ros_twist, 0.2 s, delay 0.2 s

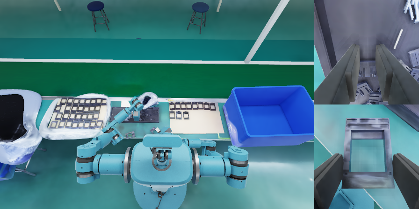R 350 34 45, 40 41 -82, 71 -71 0, 51. L 515 212 13, 0 0 -100, 100 0 0, 17. Camera -166 12 1403, 51 2 -86, 2 -100 -1

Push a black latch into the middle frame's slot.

right_twist: {linear: {x: 0.000, y: 0.000, z: 0.000}, angular: {x: 0.00, y: 0.00, z: 0.00}}
right_gripper: {position: 0.040}
left_twist: {linear: {x: 0.001, y: 0.014, z: 0.115}, angular: {x: 0.00, y: 0.00, z: 0.00}}
left_gripper: {position: 0.004}
